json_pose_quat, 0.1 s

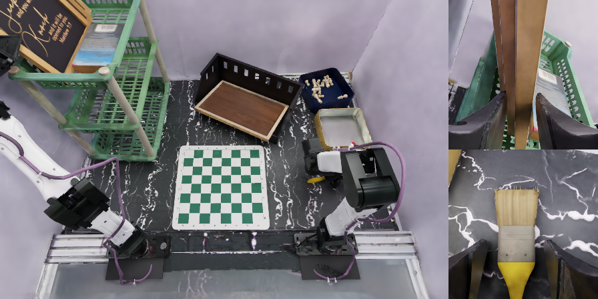R 255 -413 19, 19 -87 -45, -98 -22 1, 60. L 356 514 537, 100 2 9, -3 -86 51, 30. Camera -183 15 948, 50 1 -86, -1 -100 -2
{"right": {"position": [0.255, -0.413, 0.019], "rotation": [0.330, 0.667, -0.530, 0.406], "gripper": 0.060}, "left": {"position": [0.356, 0.514, 0.537], "rotation": [0.190, 0.649, 0.186, 0.713], "gripper": 0.030}}

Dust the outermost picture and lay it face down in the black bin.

{"right": {"position": [0.253, -0.412, 0.016], "rotation": [0.329, 0.673, -0.528, 0.400]}, "left": {"position": [0.356, 0.513, 0.539], "rotation": [0.181, 0.650, 0.177, 0.717], "gripper": 0.000}}
